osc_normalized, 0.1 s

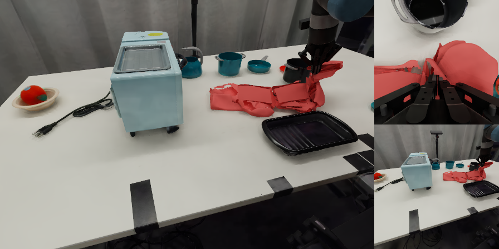R 592 -272 117, -3 -27 -96, -47 -85 25, 1. Camera 150 406 405, 73 -28 -63, -38 -92 -3

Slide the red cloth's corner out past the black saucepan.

[-0.006, -0.008, -0.003, 0.000, 0.000, 0.000, 1.00]
